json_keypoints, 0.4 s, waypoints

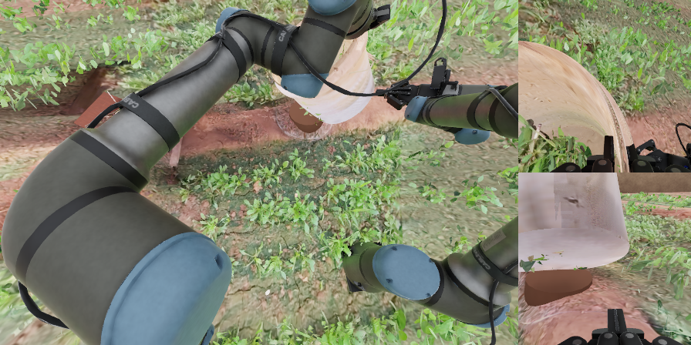R 573 -490 155, 47 84 -27, 87 -49 0, 0. L 569 -314 407, 55 -56 -63, -30 -83 47, 11. Camera 70 -10 775, 37 -1 -93, -11 -99 -3
{"right": {"points": [516.7, -591.0, 187.4, 564.4, -485.2, 155.0, 582.2, -495.2, 155.0]}, "left": {"points": [503.7, -246.7, 482.3, 564.5, -326.4, 414.6, 573.9, -300.7, 399.9]}}

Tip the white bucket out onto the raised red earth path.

{"right": {"points": [516.8, -590.9, 187.7, 564.7, -485.3, 155.2, 582.1, -495.2, 155.2]}, "left": {"points": [515.8, -199.8, 514.2, 578.7, -287.6, 461.0, 583.0, -273.9, 447.2]}}
